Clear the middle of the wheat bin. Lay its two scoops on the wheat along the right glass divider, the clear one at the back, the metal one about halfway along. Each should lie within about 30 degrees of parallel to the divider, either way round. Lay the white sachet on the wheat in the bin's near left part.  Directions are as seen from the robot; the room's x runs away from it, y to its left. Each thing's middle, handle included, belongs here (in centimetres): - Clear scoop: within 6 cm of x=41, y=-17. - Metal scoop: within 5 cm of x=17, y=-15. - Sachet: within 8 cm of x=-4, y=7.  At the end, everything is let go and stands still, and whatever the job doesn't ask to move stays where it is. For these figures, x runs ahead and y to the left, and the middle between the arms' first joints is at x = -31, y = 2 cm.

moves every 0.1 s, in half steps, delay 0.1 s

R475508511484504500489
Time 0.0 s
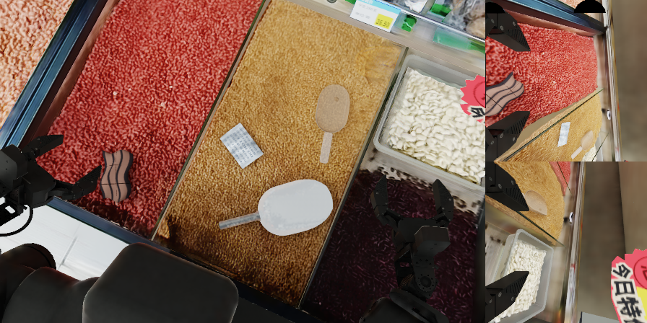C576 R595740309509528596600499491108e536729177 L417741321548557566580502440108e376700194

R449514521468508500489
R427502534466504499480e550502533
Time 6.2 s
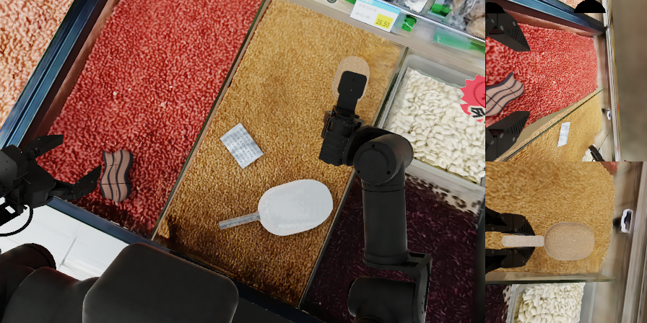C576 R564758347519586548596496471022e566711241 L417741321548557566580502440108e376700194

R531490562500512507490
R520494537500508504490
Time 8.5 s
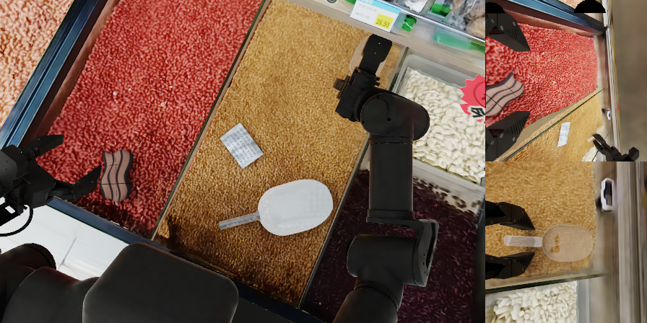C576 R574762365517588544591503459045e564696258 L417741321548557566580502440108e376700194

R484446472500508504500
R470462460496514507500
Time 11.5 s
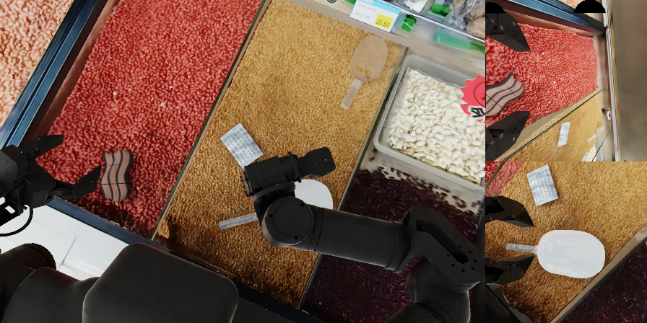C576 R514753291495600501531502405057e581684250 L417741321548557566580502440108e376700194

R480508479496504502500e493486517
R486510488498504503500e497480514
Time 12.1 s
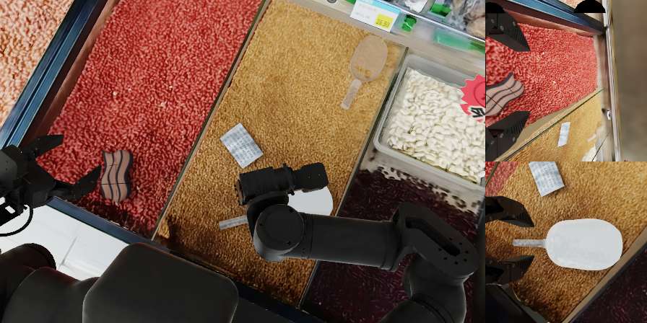C576 R509756286492600498525500403057e580684251 L417741321548557566580502440108e376700194

R490512494
R492510493499504502500e495502504
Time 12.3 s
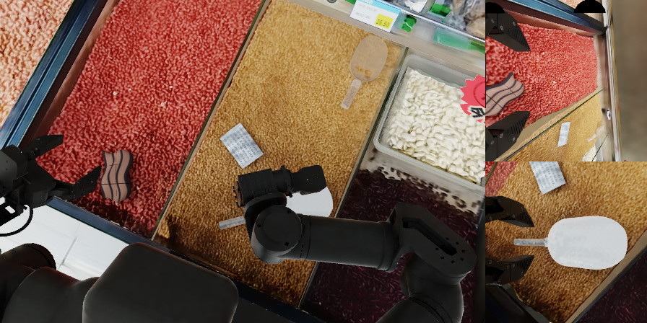C576 R508758285490600498524500403057e579685251 L417741321548557566580502440108e376700194

R494508494e497498505
R497502498
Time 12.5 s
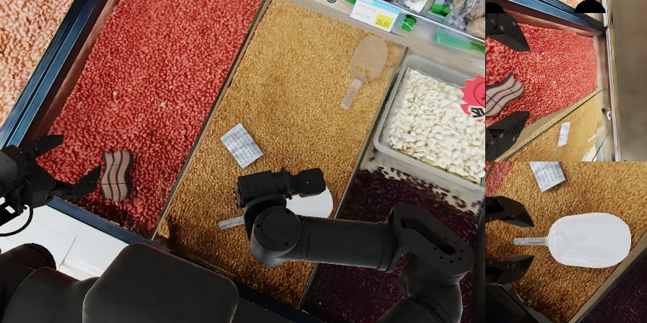C576 R507759284490599498522500403057e579685252 L417741321548557566580502440108e376700194

hold
hold
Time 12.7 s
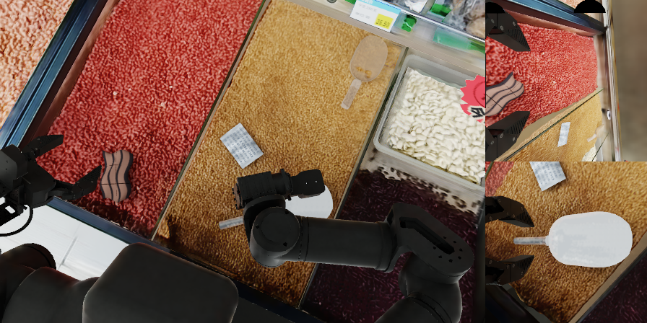C576 R507759284490599497522500403057e579685252 L417741321548557566580502440108e376700194

hold
R496520502
R494542503498498499500
R495562497
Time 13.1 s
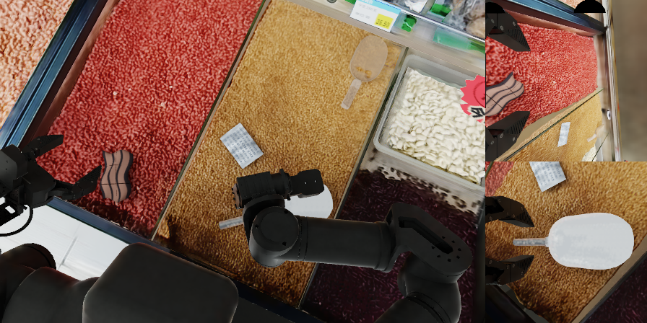C576 R507761285490599498523500403057e578686252 L417741321548557566580502440108e376700194

R497564498
R499544495
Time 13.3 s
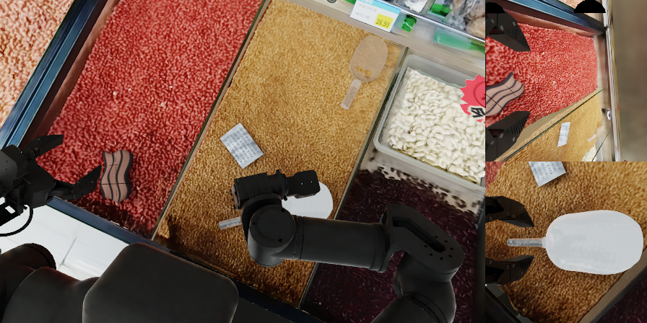C576 R506767285490599497523500403057e577689251 L417741321548557566580502440108e376700194

R499526497
R499518502
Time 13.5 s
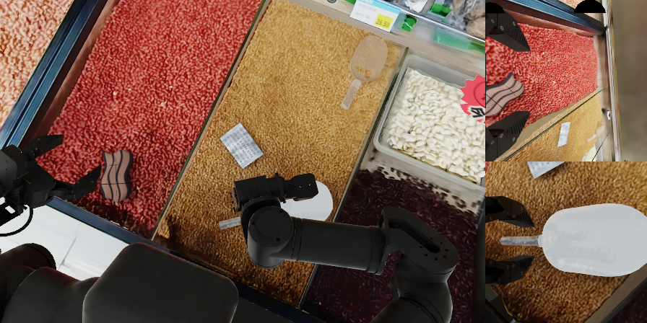C576 R506771284490599497523499403057e576691251 L417741321548557566580502440108e376700194

R500512500500500500460
R498506499500500500460
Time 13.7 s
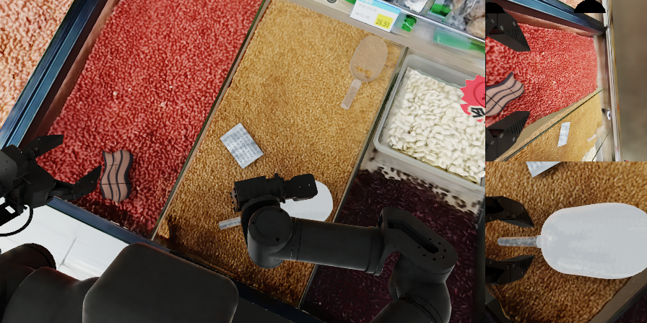C576 R506773284490599497523499403053e576692250 L417741321548557566580502440108e376700194

R499502502500500500460
R499502502500500500470
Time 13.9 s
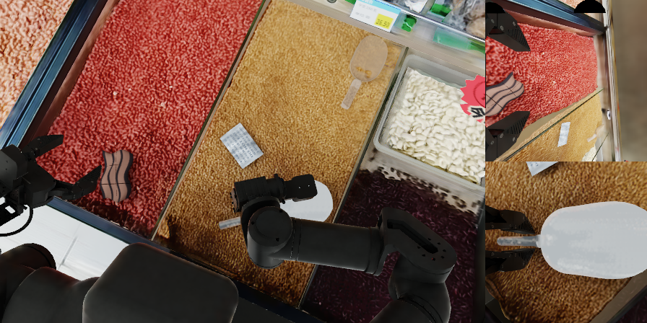C576 R506773284490599496523499403027e576692250 L417741321548557566580502440108e376700194

R501502503500500500477
R502500501500500500477
